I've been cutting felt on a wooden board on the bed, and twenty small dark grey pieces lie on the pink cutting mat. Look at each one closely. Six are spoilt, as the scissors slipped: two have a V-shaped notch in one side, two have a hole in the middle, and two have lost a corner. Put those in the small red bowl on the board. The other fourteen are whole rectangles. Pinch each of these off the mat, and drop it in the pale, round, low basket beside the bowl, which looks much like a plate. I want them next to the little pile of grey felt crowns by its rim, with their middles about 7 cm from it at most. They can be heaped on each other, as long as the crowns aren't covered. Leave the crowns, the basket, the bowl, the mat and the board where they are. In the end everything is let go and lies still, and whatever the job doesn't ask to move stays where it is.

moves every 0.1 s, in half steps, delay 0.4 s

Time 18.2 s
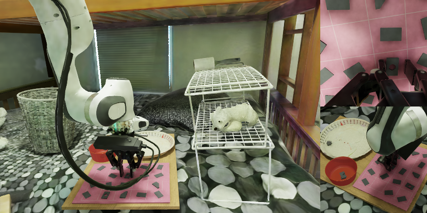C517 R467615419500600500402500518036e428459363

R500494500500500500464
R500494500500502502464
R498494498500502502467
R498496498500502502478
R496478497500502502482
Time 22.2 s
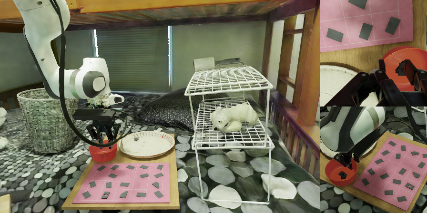C517 R445600442502600500401502517036e415453365

R536516354507496495500
R527520385505496495500
R516526409503496496500
R502532441502494498500
R493542462500494502500
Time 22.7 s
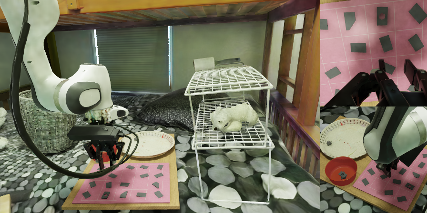C517 R453604409502600501401501515036e413447353

R488544476499494504500
R485542481497496506500
R486532487497498504500
R492524490497498504500
R495516495
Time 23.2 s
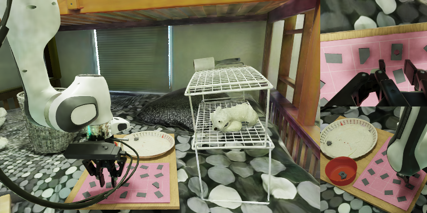C517 R456609396503600502401503514036e417448351

R499514496
R501510496
R502506498
R502504498
hold
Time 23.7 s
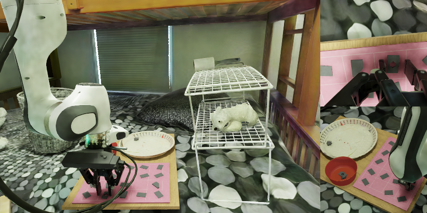C517 R453614394500600501401500513036e420451354

hold
R500498498
R500494498
R500494498500500500464
R500494498500500500464
R500494498500500500467
R500494498500500500478
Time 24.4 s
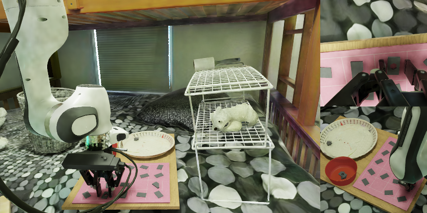C517 R453615393500600500401500513036e421451355

R500478500500500500482
R500460502500500500482
R494426523500500500482
R487396540
R474384579
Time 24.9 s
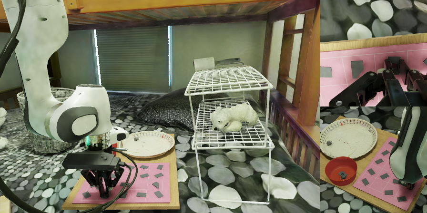C517 R454615394500600501401500513018e420451354

R464380609
R453400638
R448422655
R444454667495502505490
R445478673495502507490
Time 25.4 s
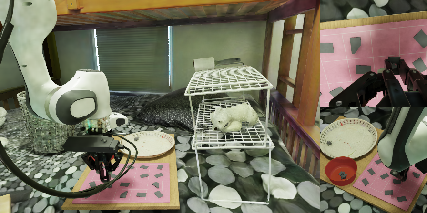C517 R453604403501600502401501513018e413446351

R448518674495502507490
R453552672495502507490
R465590638495502507490
R475616603493502507490
R491614559493502505490
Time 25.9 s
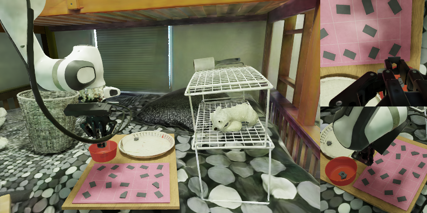C517 R444590433503600503401503512018e406446355

R500600535495502505490
R502568523
R503544517
R502522513
R498510512
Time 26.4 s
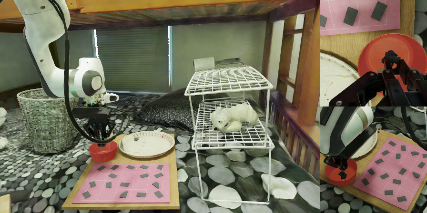C517 R437603453501600501401501513018e416457370

R496504509
R495504507
R495504505
R495506503
R495506503
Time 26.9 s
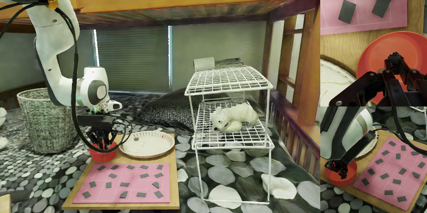C517 R438610455500600500401500513018e420462375

R497504504
R500504502
hold
hold
hold
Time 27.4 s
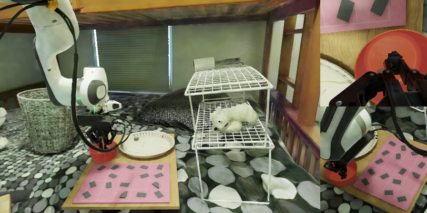C517 R438610456500600500401500513018e419462375

R498494500500498500518
R498488500500498500518
R501470496500498500518
R501450492500498500510
R513428460
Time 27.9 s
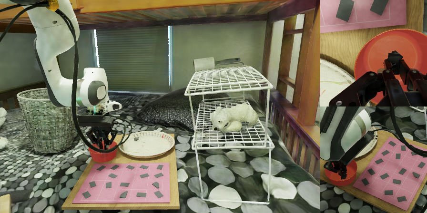C517 R438610456500600500401500513018e419463376

R525412429
R540420379
R549436342493496503500
R553460319493496503500
R550478314495496503500
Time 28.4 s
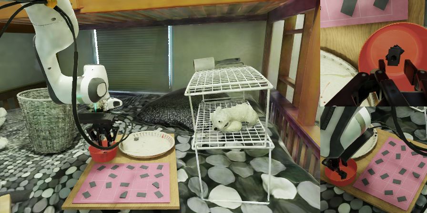C517 R440606457501600502401501513036e419461374

R547494319
R545502327
R552508337502496500500
R559510344505494497500
R559512364507494495500
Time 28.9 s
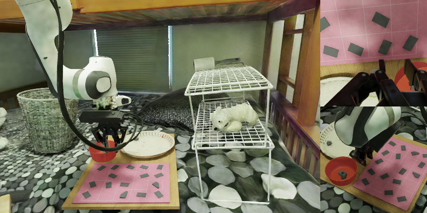C517 R453600433501600500401501513036e417452361

R556512380507496495500
R539518405505496497500
R526522425
R505534452
R491546470500496502500
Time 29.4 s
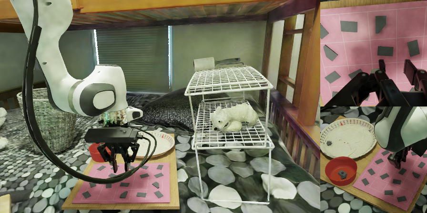C517 R466604406502600502401502511036e419449352

R482546478497494504500
R479540482497496506500
R482530487497498506500
R488520490
R493514493
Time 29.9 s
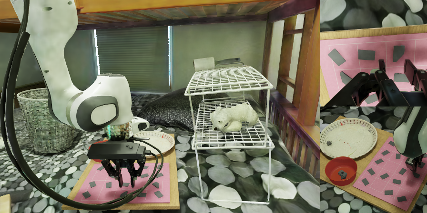C517 R471609395503600503401503511036e423451350

R497510493
R499506496
R499504496
hold
hold
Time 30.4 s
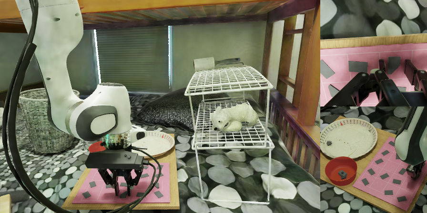C517 R468615393500600501400500510036e427453352

hold
R500496498
R500494498
R500494498498500502464
R498494498498500502464
R498494498498500502467
R495494495498500502478
R491480494498500502482
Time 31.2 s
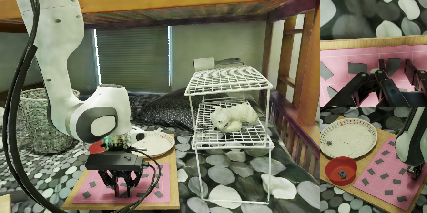C517 R468615393501600501400500509034e427454352

R489464496498500502482
R481432513498500502482
R472402530
R455386559
R438380584
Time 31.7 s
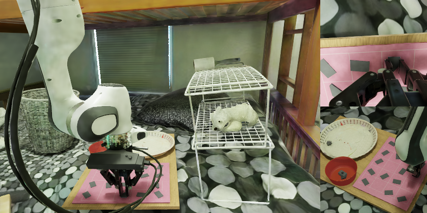C517 R469615394501600502400501509018e426453352

R426396605
R418414619495502503490
R414438629495502505490
R415456633495504505490
R419476636495504505490
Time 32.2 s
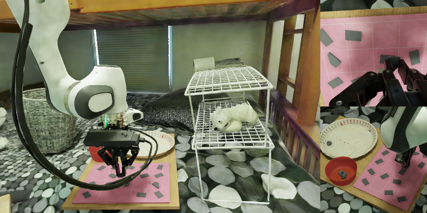C517 R464602406502600503400502508018e417448350

R420492640495502505490
R427526637495502507490
R431552636495502507490
R448580607493502507490
R466598577493500505490
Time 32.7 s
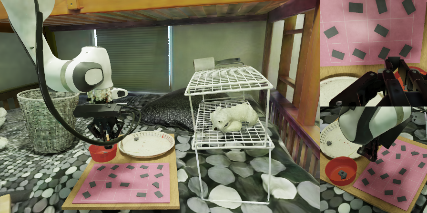C517 R450591432503600503400503509018e410447355

R486594544493500505490
R498580524495500503490
R503554515
R504532511
R503512509
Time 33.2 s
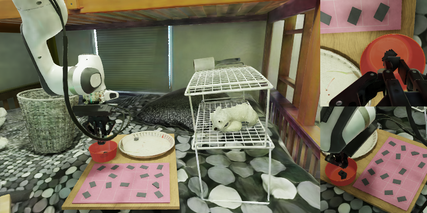C517 R437600453501600502400501509018e415455368

R501502506
R499496506
R497496504
hold
hold
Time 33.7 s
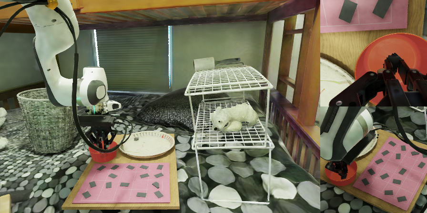C517 R438610455500600501400500509018e420462375

hold
R500494498498500500518
R500488498498500500518
R505468493498494500518
R508448489498488500510
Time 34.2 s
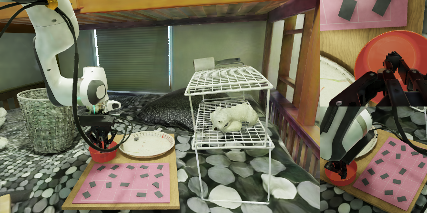C517 R438609455500600501400500509018e419462375

R533430461498476500500
R557416433496466501500
R588428396496460501500
R605446368495456503500
R609472355495454505500
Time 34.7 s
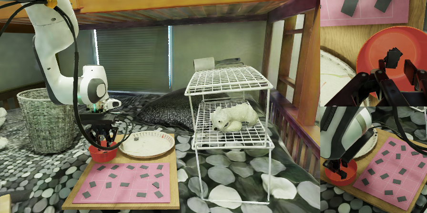C517 R439607457501600502400501506036e419461373

R606490352495454505500
R600502360497454506500
R597508369499454506500
R605514381503454505500
R613516390506454501500
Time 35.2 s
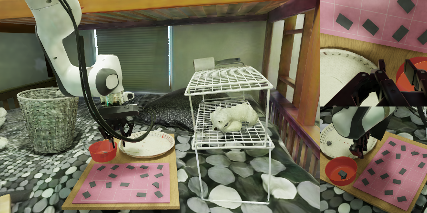C517 R460599441503600501402503482036e422455362

R610522408509454497500
R604530421507454497500
R577538443505456497500
R560544460504460499500
R530550479504470503500
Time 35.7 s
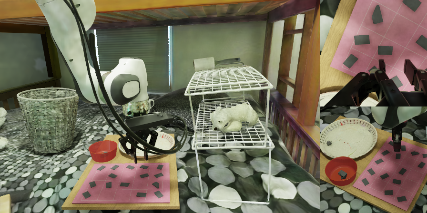C517 R483601417502600500410502456036e428455353

R512554492501482504500
R498548498501488504500
R492542499499492506500
R492532499499494504500
R496522499499496504500
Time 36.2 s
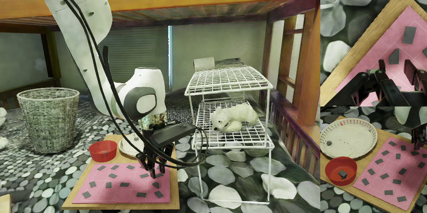C517 R495607405503600501422504438036e436459348

R498516500
R500512500
R500508500
R502506500
R502504502
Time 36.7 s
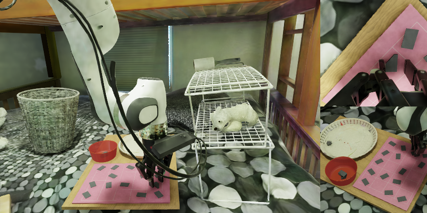C517 R494614404500600500423500436036e440463349

R504502503
hold
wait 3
R500498500
R500496500
R500494500500498500464
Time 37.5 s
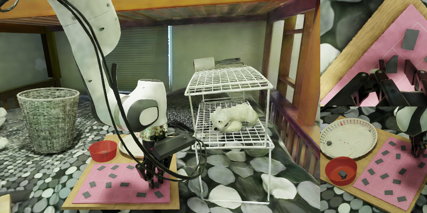C517 R494615404500600500423500436036e440463350

R500494500500500500464
R498494498500500500467
R498494498500500500478
R496480501500500502482
R493464503500500502483
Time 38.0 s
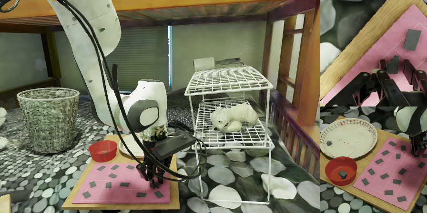C517 R494615404500600500424500435027e441463350

R472438519500500502482
R451416536
R414408558
R385408573497504504490
R363420581495506503490
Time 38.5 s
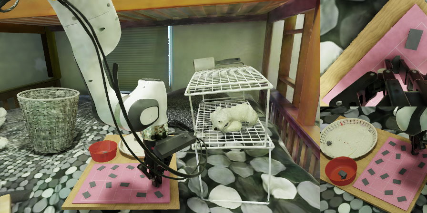C517 R494614406501600501425501434018e440463350

R355434586493506503490
R353448585493506503490
R357460586493508503490
R360472587493508503490
R364480587493508503490
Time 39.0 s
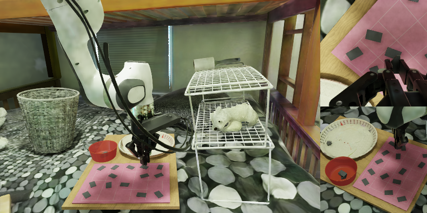C517 R482602422501600503426503432018e431457352

R370496588493508503490
R376508593493508503490
R398534579493508503490
R421556565494506501490
R456566539494506501490
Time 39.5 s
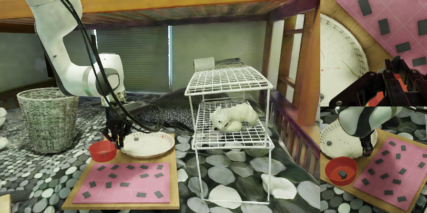C517 R456597442501600503426503432018e422454360

R484568521494506501490
R500552512496506501490
R506536509498506500490
R506520509
R503508509
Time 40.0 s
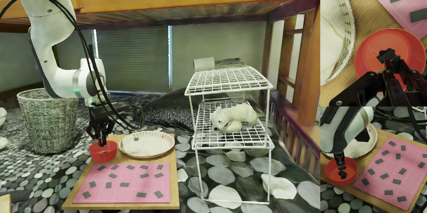C517 R437603455500600501426501433018e420458369

R501502506
R499500504
hold
hold
hold
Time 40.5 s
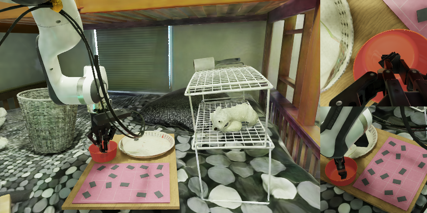C517 R438608456499600500425499433018e423463373

R500496500500502500528
R500490500500500500528
R503470496500496500528
R506448491500490500519
R521424461500482500510
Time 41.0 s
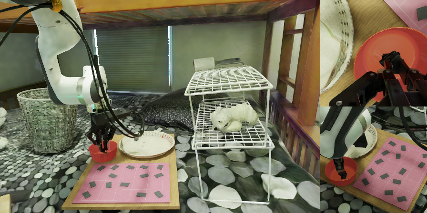C517 R437608456500600500424500435018e423463373

R539404430498474502500
R565420386498470500500
R583442354498468500500
R573496365500468498500
R554538392502468498500
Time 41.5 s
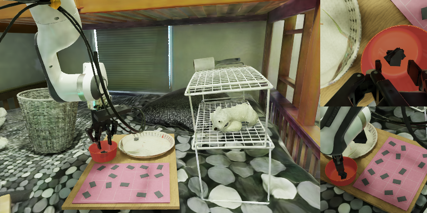C517 R440604458501600502427502432046e422461371

R520564433504468501500
R501574462502470500500
R489570480499478504500
R486564485499486504500
R488552488497490506500
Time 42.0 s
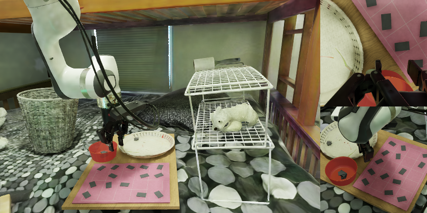C517 R456600439503600503440504420046e423454360

R490540490497494504500
R493528493497496504500
R497520495
R499514496498496502500
R499510496
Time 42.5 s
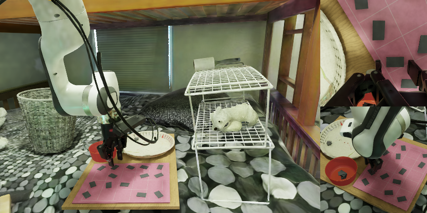C517 R454612434501600502448503415046e428459362

R500506498
R500504498
hold
hold
hold
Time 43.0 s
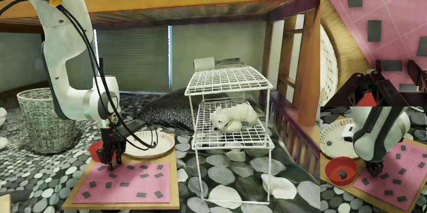C517 R453615433500600501449501414046e430461364

hold
R500498500
R500498500500498502460
R500498498500498502460
R500498498500500502460
R498498498500500502467
R500484502500500502471
R501468506500500502471
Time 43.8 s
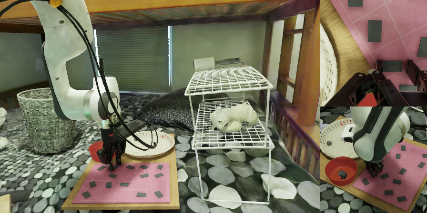C517 R454615433500600501449501414038e430461364

R509446538500500502471
R519428566
R531430609
R538440641
R542468664
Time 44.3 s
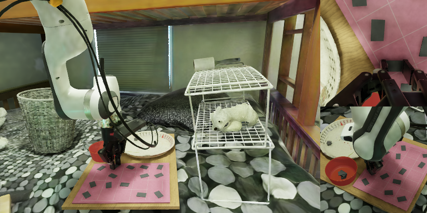C517 R454614434500600502450501413030e430461364

R539500678497502506490
R533530665497504508490
R532550648497504508490
R525560610497504508490
R520558583497504506490
